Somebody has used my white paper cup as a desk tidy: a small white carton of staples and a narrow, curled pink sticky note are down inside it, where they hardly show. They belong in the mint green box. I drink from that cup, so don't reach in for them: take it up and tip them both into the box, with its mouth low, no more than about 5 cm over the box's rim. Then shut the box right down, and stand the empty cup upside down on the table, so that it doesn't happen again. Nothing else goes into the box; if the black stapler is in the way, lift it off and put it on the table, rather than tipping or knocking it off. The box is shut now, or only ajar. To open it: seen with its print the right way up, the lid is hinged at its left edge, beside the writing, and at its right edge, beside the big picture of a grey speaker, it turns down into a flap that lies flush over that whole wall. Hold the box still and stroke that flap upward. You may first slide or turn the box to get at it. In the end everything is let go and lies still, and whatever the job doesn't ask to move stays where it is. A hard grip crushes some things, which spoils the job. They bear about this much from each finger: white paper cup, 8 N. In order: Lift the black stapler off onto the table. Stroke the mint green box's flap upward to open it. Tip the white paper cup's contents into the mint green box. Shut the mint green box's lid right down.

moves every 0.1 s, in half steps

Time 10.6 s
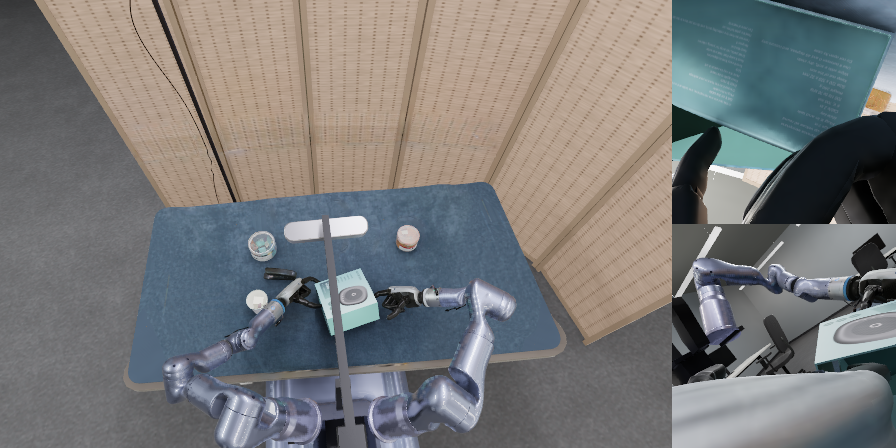C557 R530801358412483455454560566103e589720333 L478818377598521502491531595091e397753298

R492452520504506499500
R490442522504506499500
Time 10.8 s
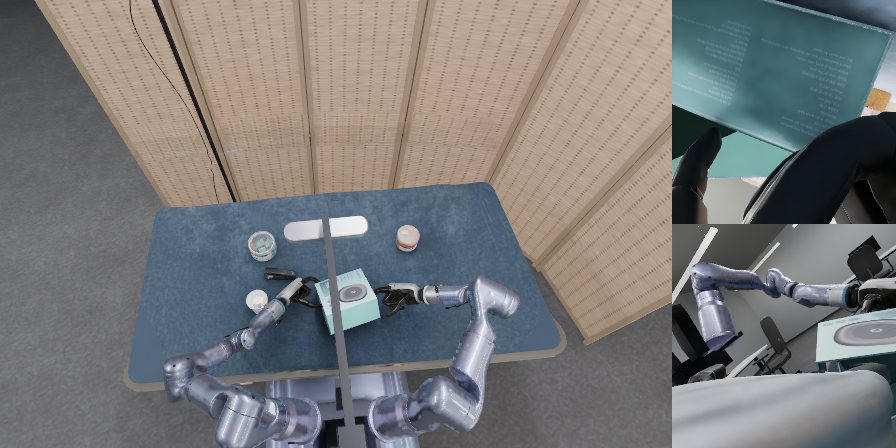C557 R529795359411485457457560568103e588714332 L478818377598521502491531595091e397752298

R485430537506506498500
R481424546506506498500
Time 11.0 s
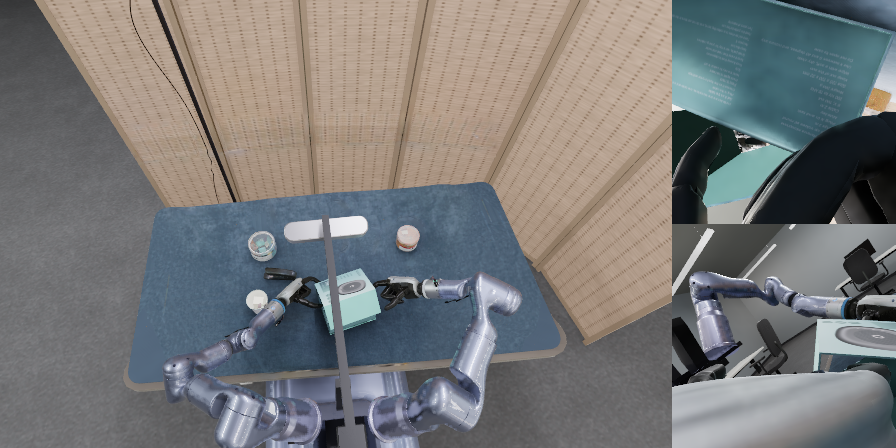C557 R527790362410486458458559569103e587709332 L478818377598521502491531595091e397752298

R478428560506508500500
R474434568506508498500
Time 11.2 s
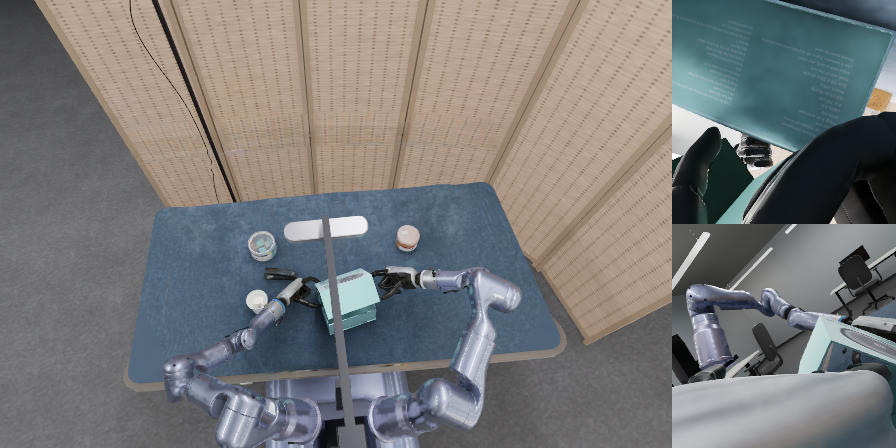C557 R524781369409486461461558571103e584703332 L478817377598521502491531595091e397752298

R471448577508506497500
R469456584508506497500
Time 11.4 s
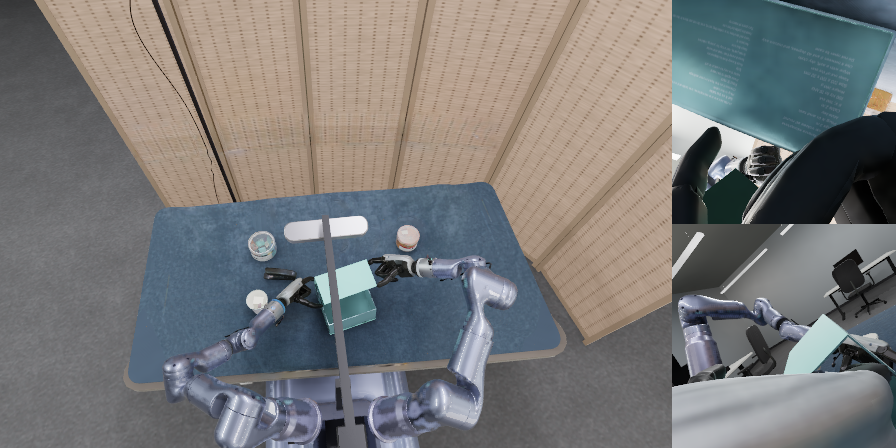C557 R521776378408488463463557573103e581701333 L478817377598521502491531595091e397752298

R466478583506506498500
R466490581506504498500
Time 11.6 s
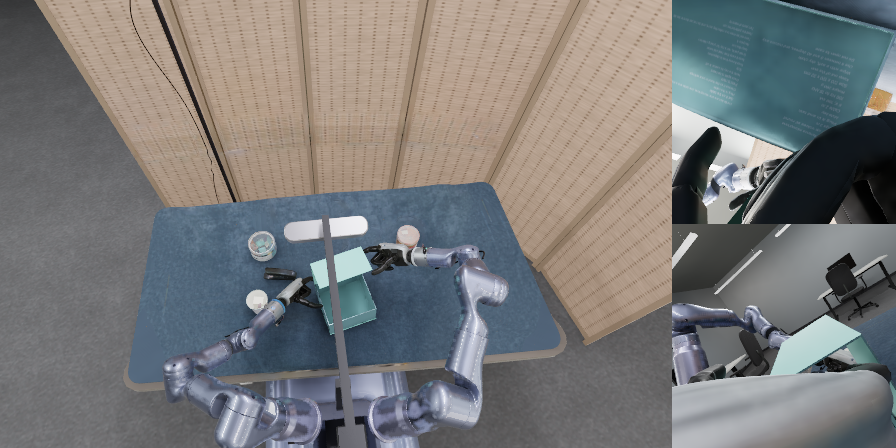C557 R519774384407489464465556575103e578701334 L478817377598521502491531595091e397752298

R471502566503504497500
R475508552503504497500
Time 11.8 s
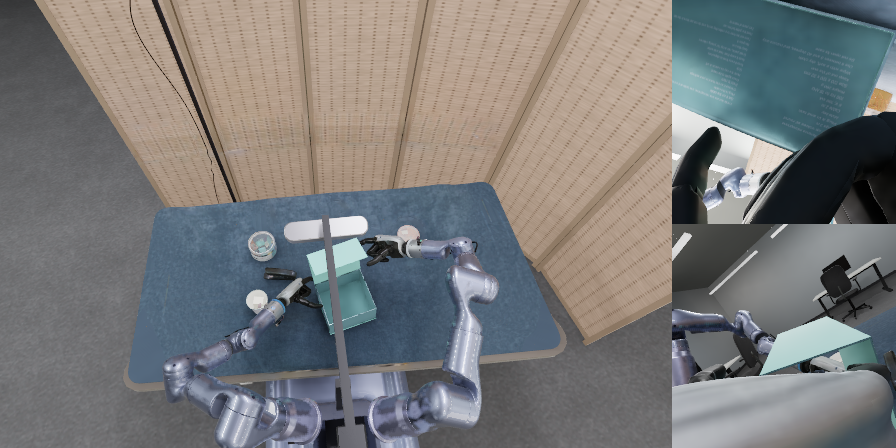C557 R516773392406490466466555576103e574705336 L478817377598521502491531595091e397752298

R485510537
R489508525
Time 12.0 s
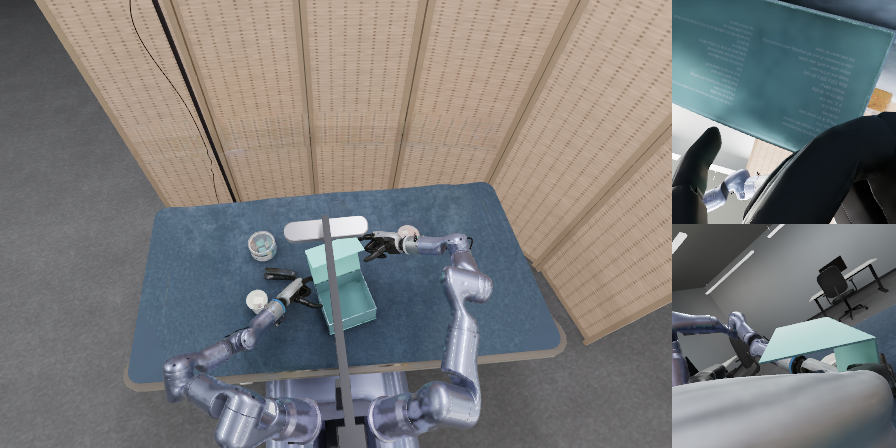C557 R514774396406491467468555577103e572708338 L478817377598521502491531595091e397752298

R496506512
R499504503
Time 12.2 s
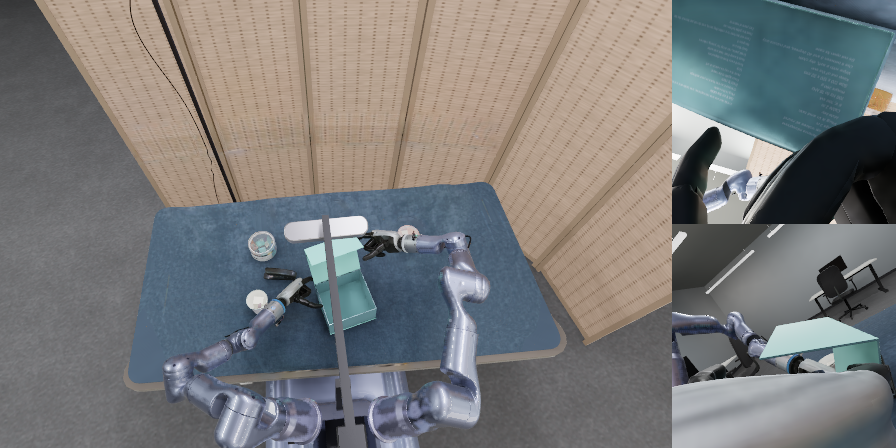C557 R513775398406491467468555577103e571709338 L478817377598521502491531595091e397752298

hold
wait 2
R507500502 L492496501
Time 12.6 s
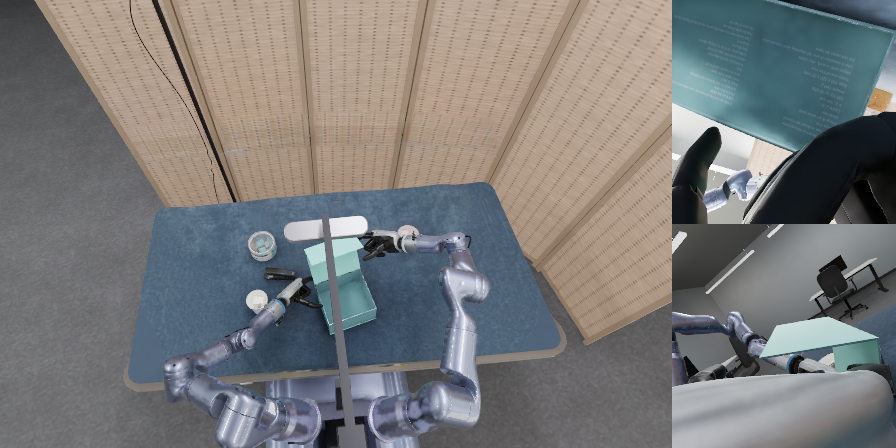C557 R513775398406491467468555577103e571710338 L478817377598521502491531595091e396752298

R511500503 L484490501
R517502507504500501500 L466482507
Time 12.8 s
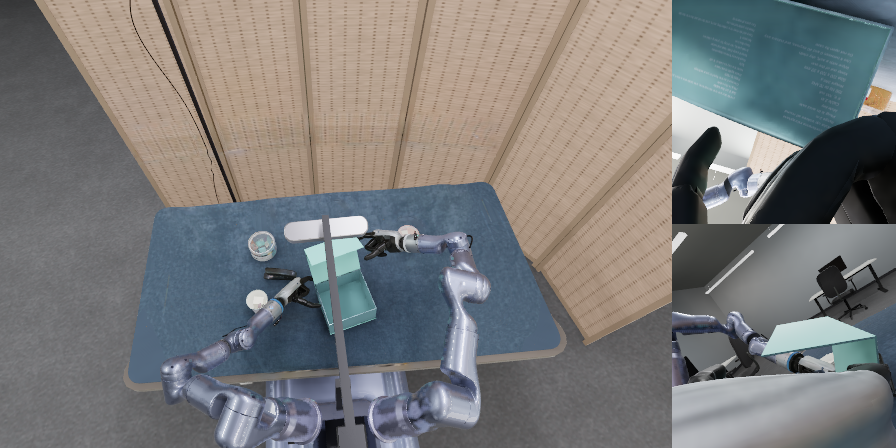C557 R514775398406491467468555577103e572710338 L477817377598521502491531595091e396752297

R521502508 L456474508
R525502513506502504500 L439458524506490498500
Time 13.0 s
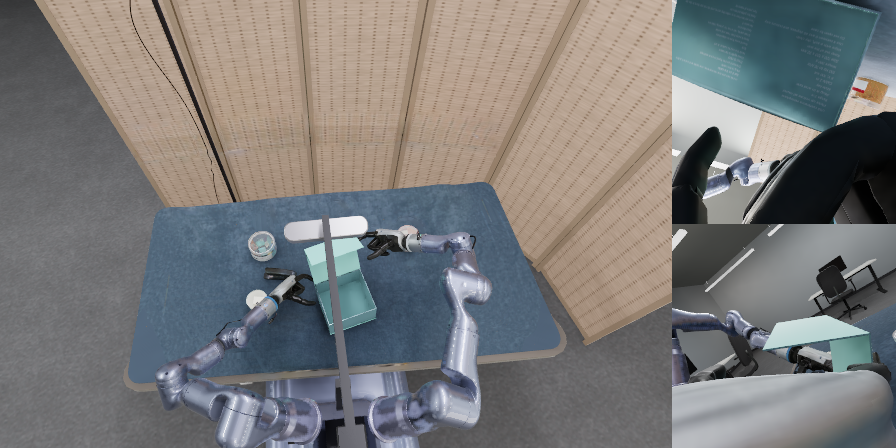C557 R517775399406491467468553578103e574712338 L471812379598520504490531595091e394751293

R528504514508500506500 L432444541509482495500
R523512520511500507500 L417434542512476492505
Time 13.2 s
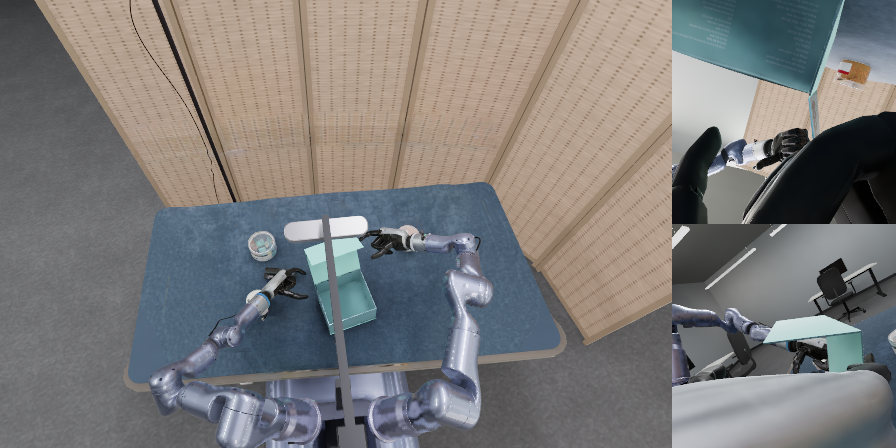C557 R520776400406491467467551579103e575715338 L466808382598518509486529595091e392750291

R516512522513500506500 L407428537513472489505
R501516523511502507500 L394438516514470491505
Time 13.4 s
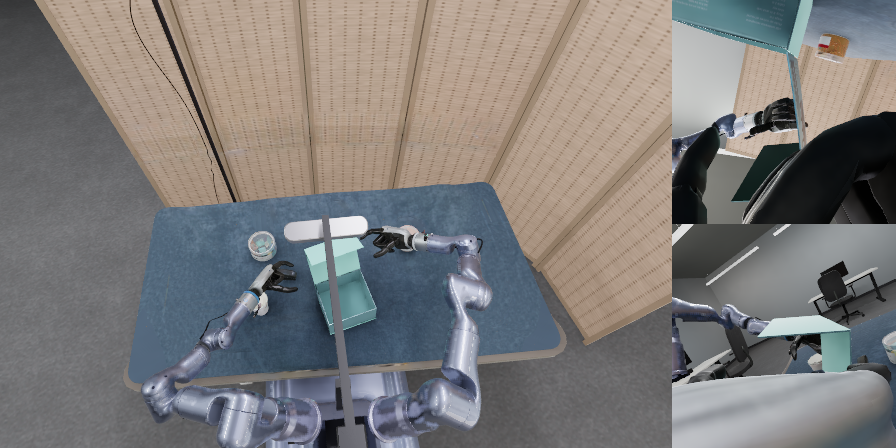C557 R522778403406491466466545582103e576722338 L454799386597512522475525594093e389747285

R492516528510502505500 L390444498515470489500
R482518523510500505500 L385472470514468491505
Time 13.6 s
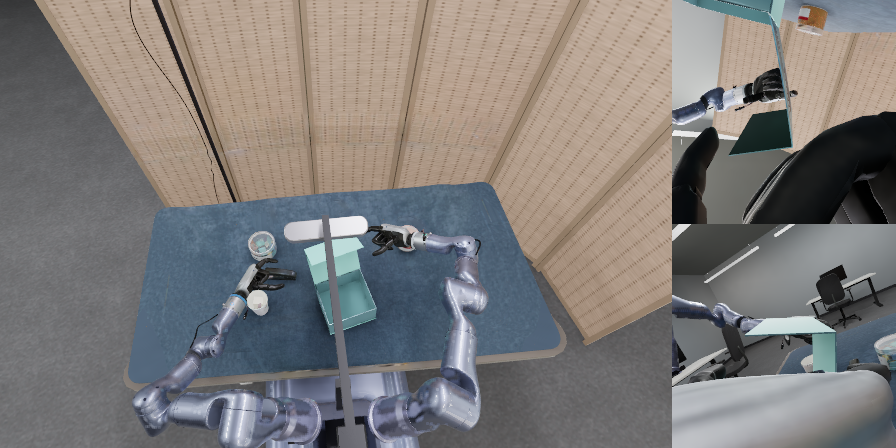C557 R521779406406491466466542584103e575728338 L442793385594506534466521592095e388746278

R478520516513500506500 L387496451516468497505
R471518507511502507500 L402534438515466493505
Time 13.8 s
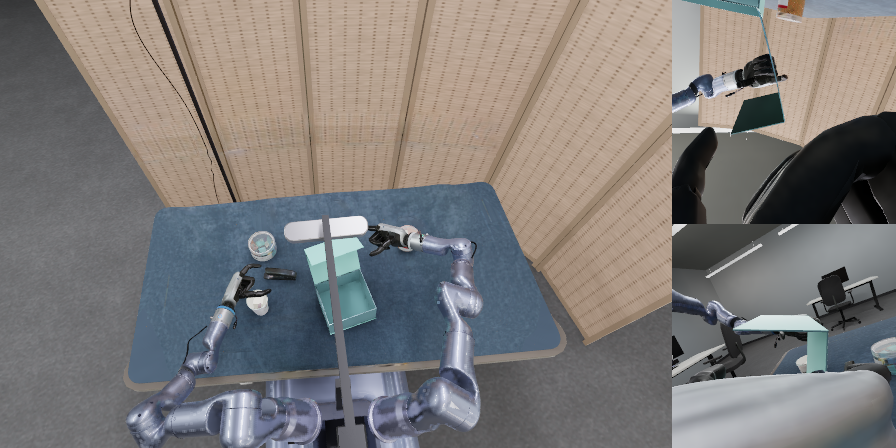C557 R518782407407491466465537586103e574732338 L431794380589501545455517588096e388747269

R470512504510504505500 L413558434515466495500
R467502502510502505500 L436586435511468494500
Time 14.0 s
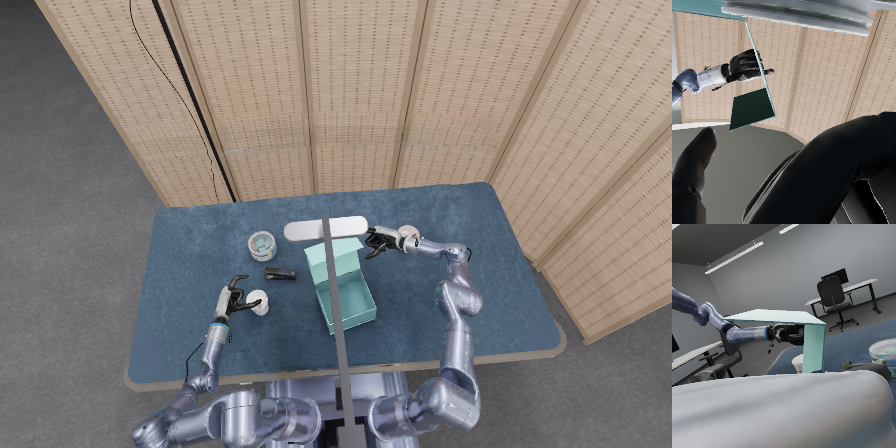C557 R515784407407491466465534587103e574731339 L422801373583497556445514582097e392752263

R467494502508502506500 L449594441513470496500
R472498499506502504500 L470586455511478496500
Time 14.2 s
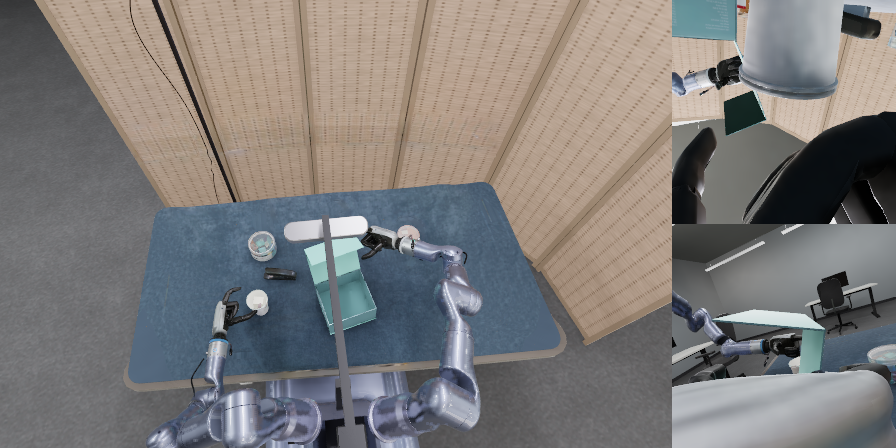C557 R512784406407491466464531588103e573730339 L418809368578494563438512578097e396758260

R480496496 L482572470508484499500
R489494499 L492546484506490500500
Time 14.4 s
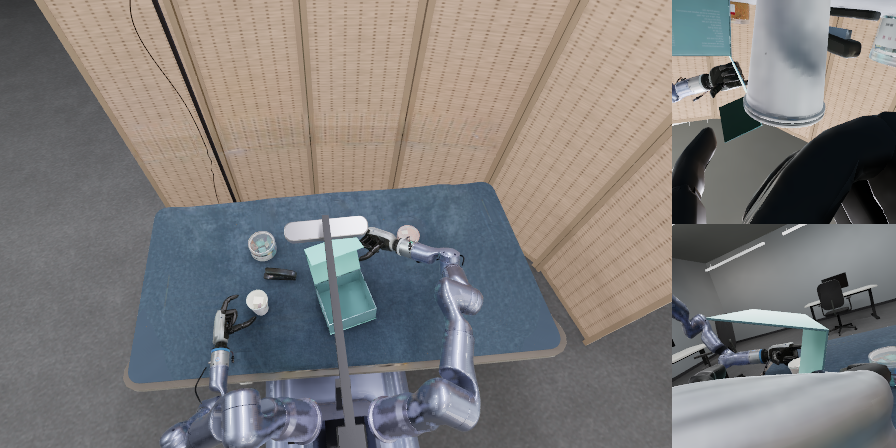C557 R510784405407490466464530588103e573729339 L415818365573491568433510574097e402766261

R492492501 L499528490504494499500
R497494503 L501510497
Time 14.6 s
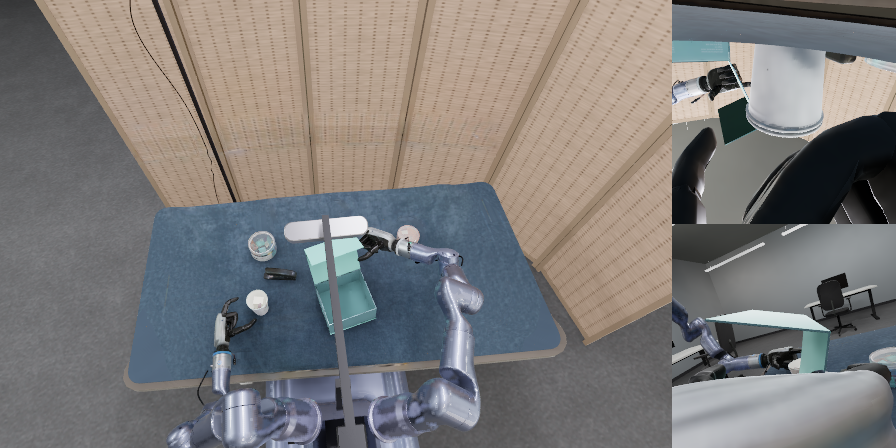C557 R509784405407490466465530588103e573728339 L415820364572490569432509572097e404768262

R499494504 L502504499
R499496504
